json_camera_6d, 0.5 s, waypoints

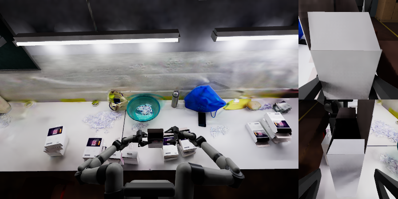R 125 281 1079, -95 18 24, 2 -76 65, 75. L 8 307 1104, 100 7 7, 0 75 -66, 48. Camera 1289, -3 -65 -76
{"right": {"position": [0.125, 0.281, 1.079], "rotation": [-0.299, -0.629, -0.718, 0.024, -0.757, 0.653], "gripper": 0.075}, "left": {"position": [0.008, 0.307, 1.104], "rotation": [0.095, -0.654, -0.750, -0.004, 0.754, -0.657], "gripper": 0.048}}

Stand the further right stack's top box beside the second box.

{"right": {"position": [0.085, 0.288, 1.085], "rotation": [-0.286, -0.635, -0.717, 0.010, -0.751, 0.661], "gripper": 0.037}, "left": {"position": [0.007, 0.307, 1.104], "rotation": [0.096, -0.651, -0.753, -0.006, 0.756, -0.655], "gripper": 0.037}}
